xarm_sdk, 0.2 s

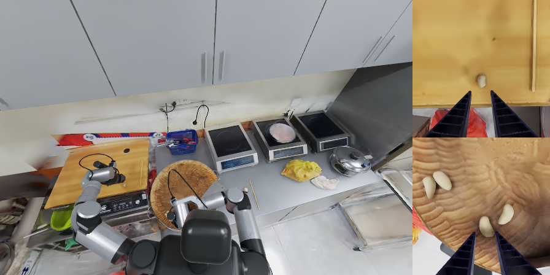R 247 128 143, 22 17 -96, 60 -80 0, 31. L 444 581 177, 36 10 -93, 26 -97 0, 31. Camera -41 -24 1239, 66 3 -75, 5 -100 1
right.set_servo_cartesian([247.0, 127.6, 142.8, -179.9, -16.1, 36.7])
right.set_gripper_position(253)
left.set_servo_cartesian([444.2, 581.0, 177.2, 179.9, -22.1, 15.1])
left.set_gripper_position(251)

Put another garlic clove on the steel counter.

right.set_servo_cartesian([250.3, 127.7, 135.8, -179.9, -16.1, 36.4])
right.set_gripper_position(0)
left.set_servo_cartesian([440.0, 579.0, 191.2, 179.9, -22.0, 14.8])
left.set_gripper_position(258)
